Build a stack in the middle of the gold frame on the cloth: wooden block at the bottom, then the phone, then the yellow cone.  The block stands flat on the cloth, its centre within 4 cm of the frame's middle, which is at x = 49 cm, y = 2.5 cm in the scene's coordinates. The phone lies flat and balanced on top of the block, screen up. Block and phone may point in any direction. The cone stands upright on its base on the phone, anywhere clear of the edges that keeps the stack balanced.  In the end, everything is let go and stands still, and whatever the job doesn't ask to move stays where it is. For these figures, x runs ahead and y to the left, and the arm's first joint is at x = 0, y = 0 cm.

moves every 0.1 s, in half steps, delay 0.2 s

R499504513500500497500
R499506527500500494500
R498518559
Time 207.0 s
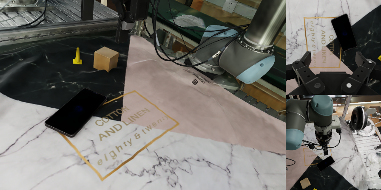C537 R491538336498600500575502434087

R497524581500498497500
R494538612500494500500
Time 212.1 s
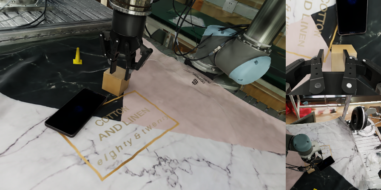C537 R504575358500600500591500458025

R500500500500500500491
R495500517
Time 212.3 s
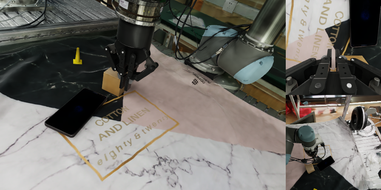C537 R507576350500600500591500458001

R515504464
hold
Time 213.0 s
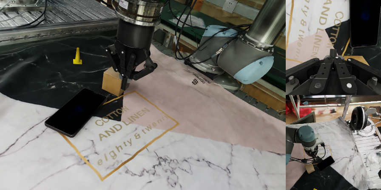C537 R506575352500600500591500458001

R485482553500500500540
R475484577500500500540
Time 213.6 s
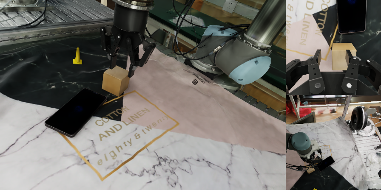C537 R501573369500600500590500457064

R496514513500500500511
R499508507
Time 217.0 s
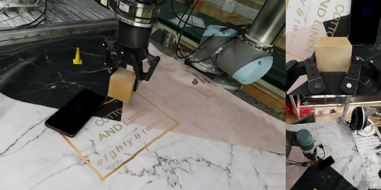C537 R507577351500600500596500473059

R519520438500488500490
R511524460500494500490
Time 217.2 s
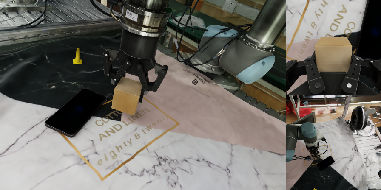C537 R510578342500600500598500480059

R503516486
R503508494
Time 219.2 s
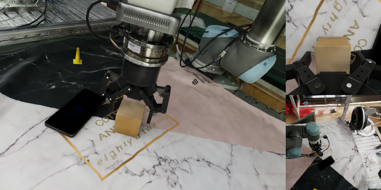C537 R512587337500600500598500482087

R500484500
R500468500
R487434502
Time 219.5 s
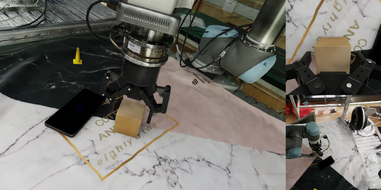C537 R512587337500600500598500482087

R477414503
R434420514499508501500
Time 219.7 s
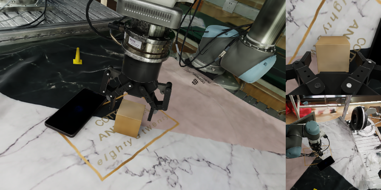C537 R511582337501600500598499482087

R398440521499516501500
R365488530500522500500
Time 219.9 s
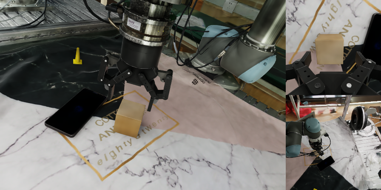C537 R508574338500600500598500481087

R362520530500522500500
R394564525500516500500
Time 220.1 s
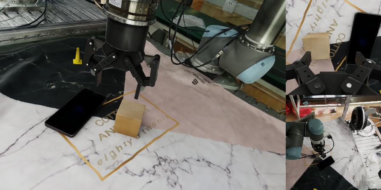C537 R492572341500600500596500473087

R428578516500510500500
R472576506
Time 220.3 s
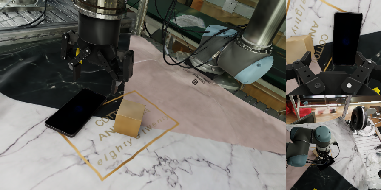C537 R484575343500600500595500468087

R489558503
R501530501
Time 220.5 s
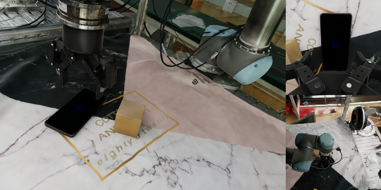C537 R480584344500600500594500467087

R501514501
hold
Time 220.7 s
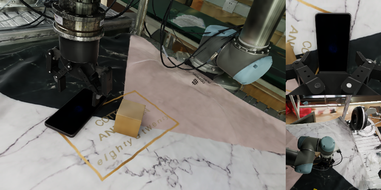C537 R480586344500600500594500467087

hold
R501518501
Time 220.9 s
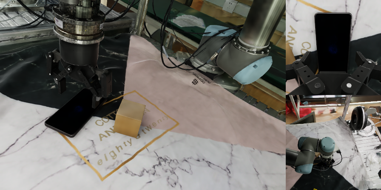C537 R480586344500600500594500467087

R501534501
R501544501
R500542503
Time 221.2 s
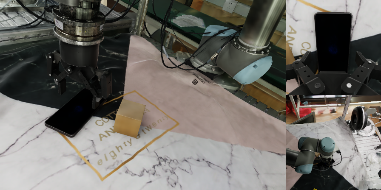C537 R480589344500600500594500467087

R500532503
R500522503
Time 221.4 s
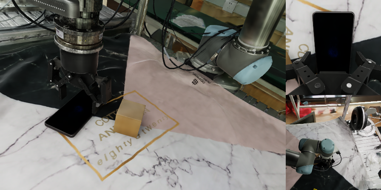C537 R480593344500600500594500467087

R500510500
R500504500
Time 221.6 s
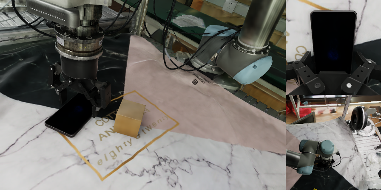C537 R480595344500600500594500467087

R500500500500500500460
R500498500500500500460
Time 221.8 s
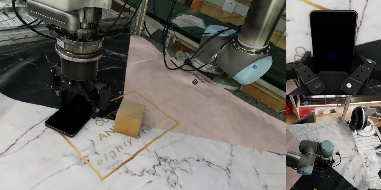C537 R480596344500600500594500467087

R500498500500500500460
R500498500500500500460
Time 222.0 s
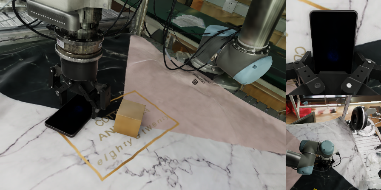C537 R480596344500600500594500467076

R500498500500500500460
R500498500500500500460
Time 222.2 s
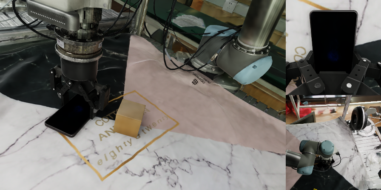C537 R480596344500600500594500467076

hold
hold
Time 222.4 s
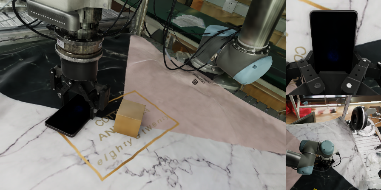C537 R480596344501600500594499467076

R499484499
R499472499
R507442499
R514422497
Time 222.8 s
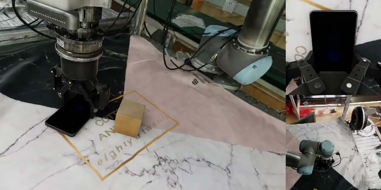C537 R480592344501600500594499467076

R544404490
R569406484
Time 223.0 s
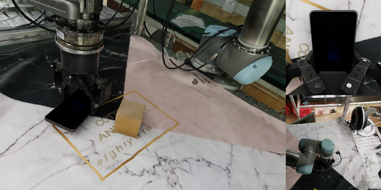C537 R481587344501600500594499467076

R602426479
R611444475
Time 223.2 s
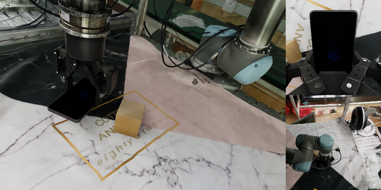C537 R487579343501600500594499467076

R611476475
R602494479
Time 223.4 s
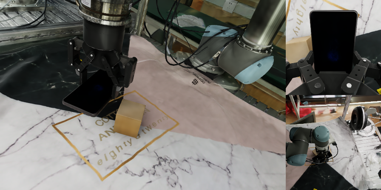C537 R497573341500600500594500467076

R569514486
R542520491
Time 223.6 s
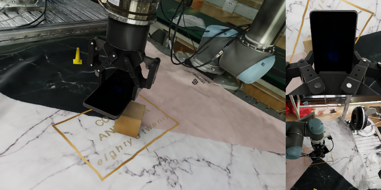C537 R506572338500600500594500467076

R514516497
R507508499
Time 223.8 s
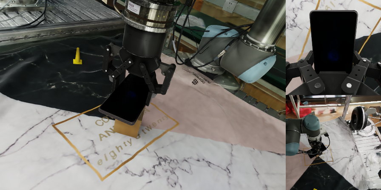C537 R511573337500600500594500467076

hold
hold
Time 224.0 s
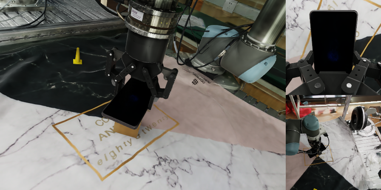C537 R511574337500600500594500467076

hold
R500512500
R500524500
R501532501
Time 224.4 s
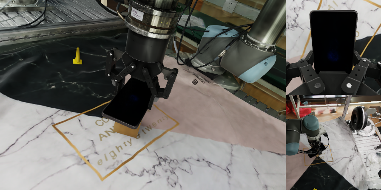C537 R511574337500600500594500467076

R501530501
R501522501
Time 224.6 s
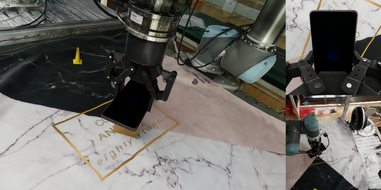C537 R511578337500600500594500467076

R500518500
R500510500
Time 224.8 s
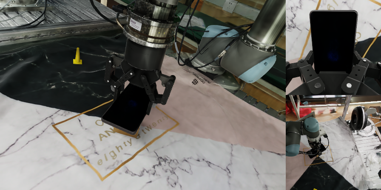C537 R511579337500600500594500467076

R501506501
R501502501500500500514
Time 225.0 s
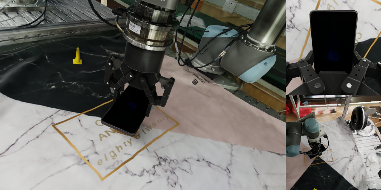C537 R511580337500600500594500467076

R501502501500500500511
R500500500500500500511
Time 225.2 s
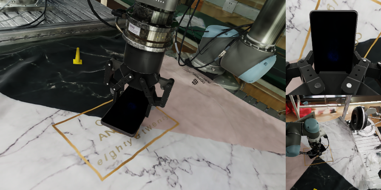C537 R512580337500600500594500467076

R501500501500500500507
hold
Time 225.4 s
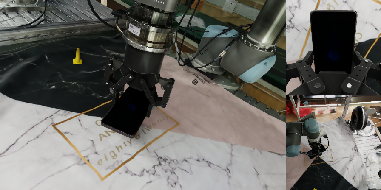C537 R511580337500600500594500467087

hold
hold
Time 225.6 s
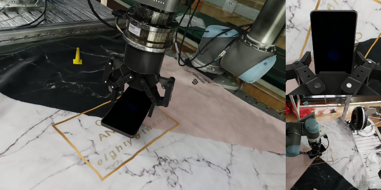C537 R512580338500600500594500467087

hold
R500488500
R500476500
R486460517
R472456534
R447460569
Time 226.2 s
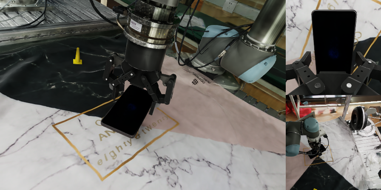C537 R511577338500600500594500467087

R433466588
R418474607500500500490
